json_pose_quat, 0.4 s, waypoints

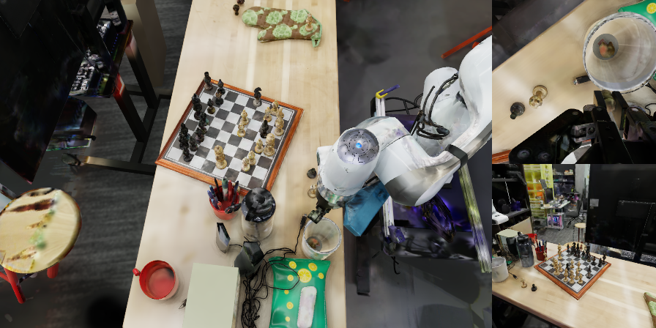R 353 313 185, 2 -1 -100, 59 81 0, 14. Camera 512 661 1101, 4 -45 -89, -100 -7 -1
{"arm": {"position": [0.353, 0.313, 0.185], "rotation": [0.010, 0.308, 0.951, -0.004], "gripper": 0.014}}

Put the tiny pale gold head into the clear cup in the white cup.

{"arm": {"position": [0.346, 0.342, 0.182], "rotation": [0.001, 0.307, 0.952, 0.001], "gripper": 0.000}}
